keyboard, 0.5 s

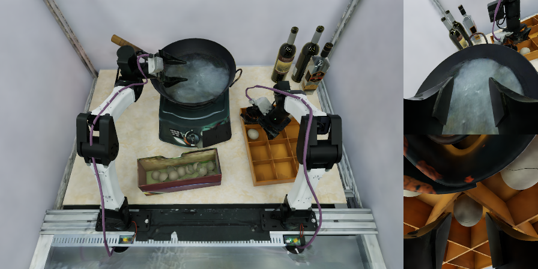R 274 928 511, -14 98 13, 70 0 72, 52. L -93 674 637, 100 -2 5, 5 46 -89, 57. Camera 959, -3 88 48, 100 4 0

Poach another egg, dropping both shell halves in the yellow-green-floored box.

R> f1 s1 x23
